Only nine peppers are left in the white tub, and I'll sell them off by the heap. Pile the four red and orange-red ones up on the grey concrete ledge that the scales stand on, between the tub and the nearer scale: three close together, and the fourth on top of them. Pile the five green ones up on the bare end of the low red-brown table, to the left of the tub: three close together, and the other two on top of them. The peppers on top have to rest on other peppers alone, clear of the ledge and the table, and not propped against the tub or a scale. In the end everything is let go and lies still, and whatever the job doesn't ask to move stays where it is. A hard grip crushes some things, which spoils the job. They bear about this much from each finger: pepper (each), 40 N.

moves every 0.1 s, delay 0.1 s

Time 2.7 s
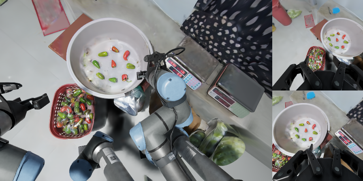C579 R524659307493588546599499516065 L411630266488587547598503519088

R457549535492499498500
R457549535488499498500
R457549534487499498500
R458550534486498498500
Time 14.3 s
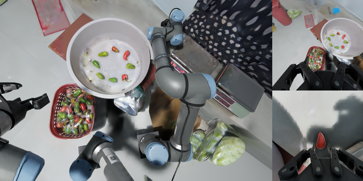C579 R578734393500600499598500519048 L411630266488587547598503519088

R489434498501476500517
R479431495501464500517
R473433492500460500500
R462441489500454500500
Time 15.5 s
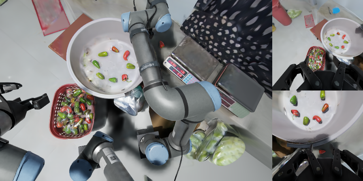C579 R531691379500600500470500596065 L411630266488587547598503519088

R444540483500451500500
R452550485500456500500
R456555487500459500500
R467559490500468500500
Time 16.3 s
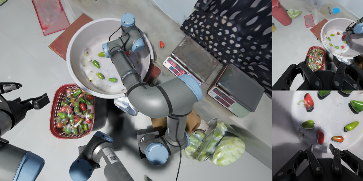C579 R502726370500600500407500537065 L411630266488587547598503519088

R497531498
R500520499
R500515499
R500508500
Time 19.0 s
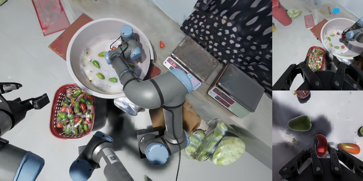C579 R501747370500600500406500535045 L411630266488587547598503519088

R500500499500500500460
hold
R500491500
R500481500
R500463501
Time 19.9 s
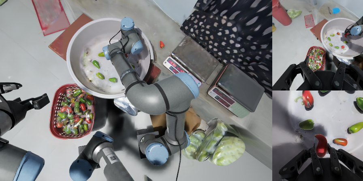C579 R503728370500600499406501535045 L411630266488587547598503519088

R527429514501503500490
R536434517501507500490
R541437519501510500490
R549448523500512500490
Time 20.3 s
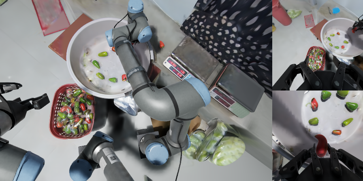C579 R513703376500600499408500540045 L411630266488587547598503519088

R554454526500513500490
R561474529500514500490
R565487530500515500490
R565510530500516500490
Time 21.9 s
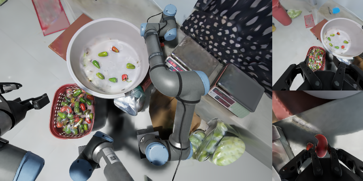C579 R565736400500600500441500581045 L411630266488587547598503519088

R498520499
R500513500
R500508500
R500503500500500500514
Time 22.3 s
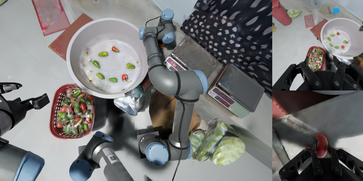C579 R564743399500600500441500580045 L411630266488587547598503519088

R500501500500500500508
R500500500500500500508
R500499500
hold
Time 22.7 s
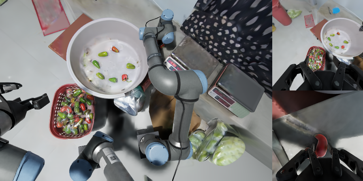C579 R564743399500600499441501580054 L411630266488587547598503519088

hold
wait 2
R500490501
R500481501
R499465500
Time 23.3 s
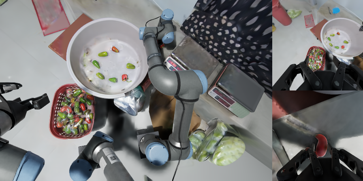C579 R564742399500600499441501580053 L411630266488587547598503519088

R499455499
R495441495501498500512
R490433491501495500512
R482431481501492500512
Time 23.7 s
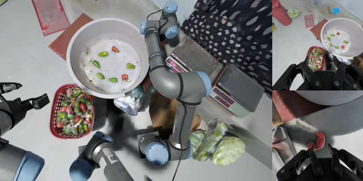C579 R563725398500600499440500580058 L411630266488587547598503519088

R477436474500491500500
R470444465500489500500
R466449460500489500500
R461459454500487500500
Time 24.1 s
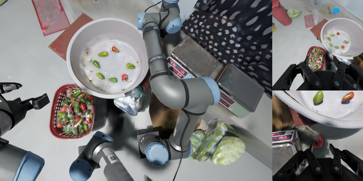C579 R554702388500600500430500572065 L411630266488587547598503519088

R459465452500487500500
R455479448500486500500
R454488446501487500500
R453503445501486500500
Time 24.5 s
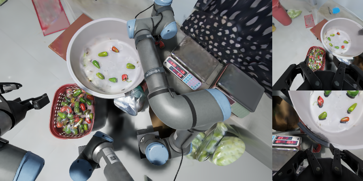C579 R539691370500600500419500559065 L411630266488587547598503519088

R454511446500486500500
R455521447500486500500
R456524449500487500500
R457531450500488500500
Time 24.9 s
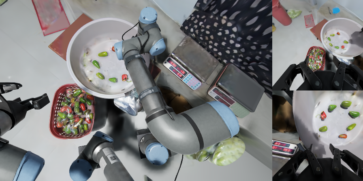C579 R522696350500600500410500544065 L411630266488587547598503519088

R458534452500488500500
R461541455500489500500
R463545457501490500500
R470548465500493500500
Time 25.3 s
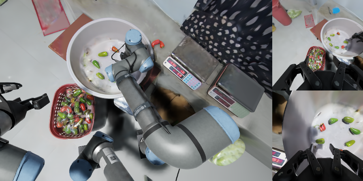C579 R507709333500600500405500530065 L411630266488587547598503519088

R476548471500494500500
R485546482500497500500
R490545486
R496536494
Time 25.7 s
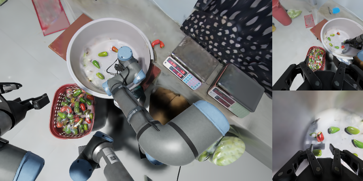C579 R498726323500600500403500524065 L411630266488587547598503519088

R498530496
R500519499
R500513498
R500506499
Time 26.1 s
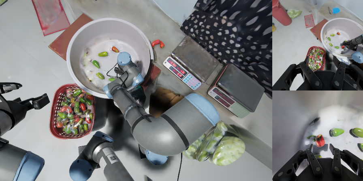C579 R497736322500600500403500524065 L411630266488587547598503519088

R500504499
hold
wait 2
R501506500
R501512499500499500500
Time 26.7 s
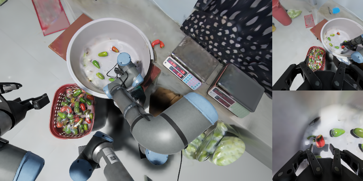C579 R497737322500600500403500524065 L411630266488587547598503519088

R501518499
R501520500499498500500
R501518500
R501515500
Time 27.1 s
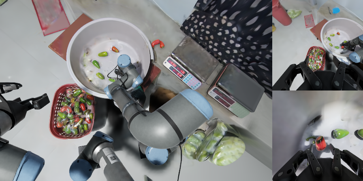C579 R498743322500600500403500522065 L411630266488587547598503519088

R500510500
R500507500
R500504500500501500460
R500502500500501500460
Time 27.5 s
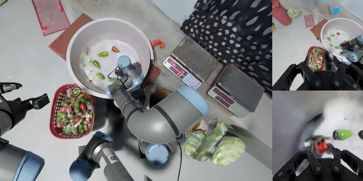C579 R498747322500600500402500522065 L411630266488587547598503519088

R500501500500500500460
R500500500500500500460
R500500500500500500460
R500500500500500500460
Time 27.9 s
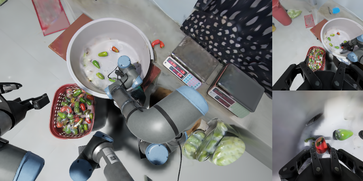C579 R498747322500600500403500523045 L411630266488587547598503519088

R500500500500500500460
hold
R500491500
R500481500
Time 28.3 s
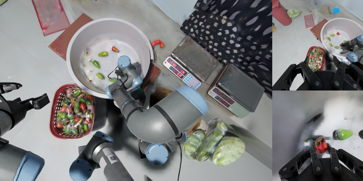C579 R498747322500600500403500523045 L411630266488587547598503519088

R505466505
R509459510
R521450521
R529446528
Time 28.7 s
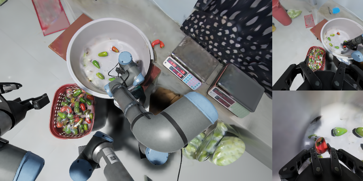C579 R501734324500600499403500523045 L411630266488587547598503519088

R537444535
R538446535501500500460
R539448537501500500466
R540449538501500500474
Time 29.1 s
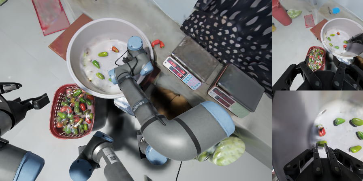C579 R513716336500600500403500523022 L411630266488587547598503519088

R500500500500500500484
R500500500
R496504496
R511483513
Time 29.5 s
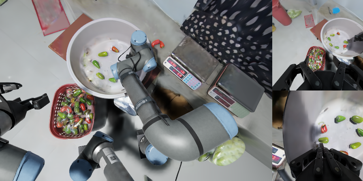C579 R517711339500600500403500523001 L411630266488587547598503519088

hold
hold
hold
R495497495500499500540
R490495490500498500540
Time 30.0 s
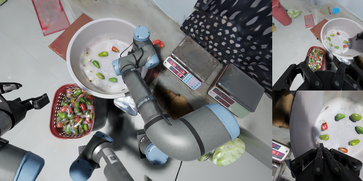C579 R518709341500600500403500522001 L411630266488587547598503519088

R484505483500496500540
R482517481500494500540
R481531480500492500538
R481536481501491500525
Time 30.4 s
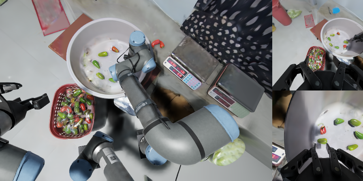C579 R512714334500600500401500516052 L411630266488587547598503519088

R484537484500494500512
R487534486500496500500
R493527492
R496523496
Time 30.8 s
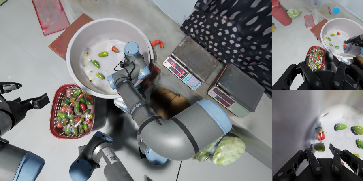C579 R507725329500600500400500510065 L411630266488587547598503519088

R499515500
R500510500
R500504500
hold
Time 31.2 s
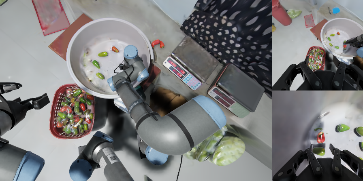C579 R507731329500600500400500509065 L411630266488587547598503519088

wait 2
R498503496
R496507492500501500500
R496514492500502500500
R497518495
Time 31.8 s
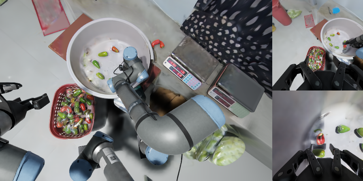C579 R506733327500600500400500510065 L411630266488587547598503519088

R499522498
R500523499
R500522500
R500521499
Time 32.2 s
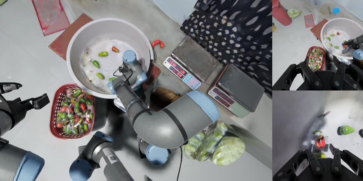C579 R505740326500600500401500511065 L411630266488587547598503519088

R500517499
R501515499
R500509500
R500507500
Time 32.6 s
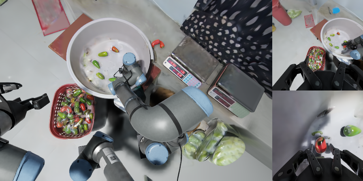C579 R505746326500600500401500511065 L411630266488587547598503519088

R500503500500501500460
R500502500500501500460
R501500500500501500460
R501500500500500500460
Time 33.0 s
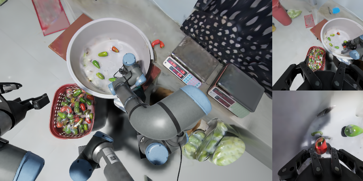C579 R505748326500600500401500512047 L411630266488587547598503519088

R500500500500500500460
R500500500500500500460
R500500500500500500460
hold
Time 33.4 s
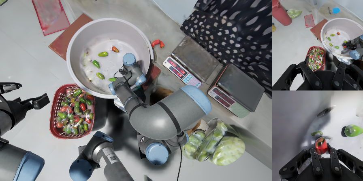C579 R505748326500600500401500512045 L411630266488587547598503519088

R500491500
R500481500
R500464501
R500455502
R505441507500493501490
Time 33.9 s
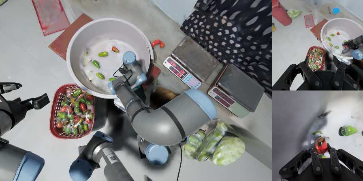C579 R505740326500600500401501512045 L411630266488587547598503519088

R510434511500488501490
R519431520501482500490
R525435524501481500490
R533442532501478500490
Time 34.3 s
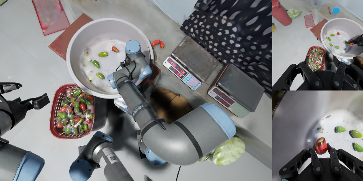C579 R510717331500600500400500496045 L411630266488587547598503519088

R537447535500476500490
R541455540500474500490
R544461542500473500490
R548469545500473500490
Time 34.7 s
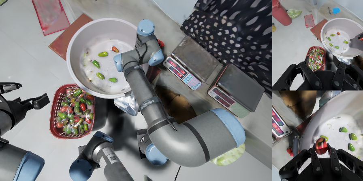C579 R524698344500600500406500465045 L411630266488587547598503519088

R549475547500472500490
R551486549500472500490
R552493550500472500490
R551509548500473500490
